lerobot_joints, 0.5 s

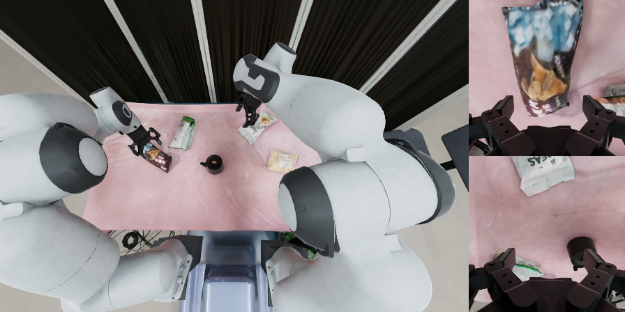R joints 16 24 -3 -102 30 118 20, 595 -24 193, -16 39 -91, -93 -37 0, 85. L joints 15 25 7 -117 -12 119 -76, 467 408 68, -30 -26 -92, 85 -51 -14, 85. Camera 142 -28 851, 37 3 -93, 6 -100 -1
{"right_j1.pos": 15.9, "right_j2.pos": 23.6, "right_j3.pos": -3.2, "right_j4.pos": -102.0, "right_j5.pos": 29.8, "right_j6.pos": 117.8, "right_j7.pos": 19.8, "right_grip.pos": 100, "left_j1.pos": 15.0, "left_j2.pos": 25.4, "left_j3.pos": 7.2, "left_j4.pos": -117.2, "left_j5.pos": -12.1, "left_j6.pos": 119.2, "left_j7.pos": -75.7, "left_grip.pos": 100}

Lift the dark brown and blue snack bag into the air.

{"right_j1.pos": 15.8, "right_j2.pos": 23.6, "right_j3.pos": -3.2, "right_j4.pos": -102.0, "right_j5.pos": 29.8, "right_j6.pos": 117.8, "right_j7.pos": 19.8, "right_grip.pos": 100, "left_j1.pos": 15.4, "left_j2.pos": 27.9, "left_j3.pos": 7.0, "left_j4.pos": -114.8, "left_j5.pos": -12.0, "left_j6.pos": 119.4, "left_j7.pos": -76.3, "left_grip.pos": 100}
